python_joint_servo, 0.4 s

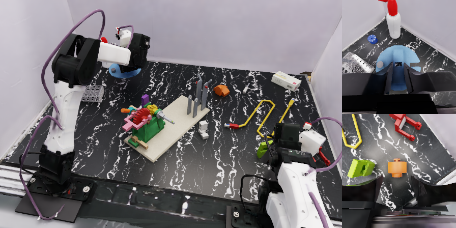R joints -2 27 12 -36 25 29, 160 -370 40, 56 -45 -69, -64 -77 -1, 88. L joints -15 126 91 -4 -51 -31, 552 270 100, 68 62 -39, 67 -74 -1, 32. Camera -351 -97 716, 71 13 -69, 18 -98 0
right.servo_j([-0.042, 0.463, 0.203, -0.628, 0.436, 0.498])
right.gripper.move(0.088)
left.servo_j([-0.265, 2.203, 1.592, -0.078, -0.898, -0.544])
left.gripper.move(0.032)

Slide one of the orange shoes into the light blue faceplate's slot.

right.servo_j([-0.118, 0.590, 0.165, -0.408, 0.362, 0.406])
right.gripper.move(0.089)
left.gripper.move(0.000)
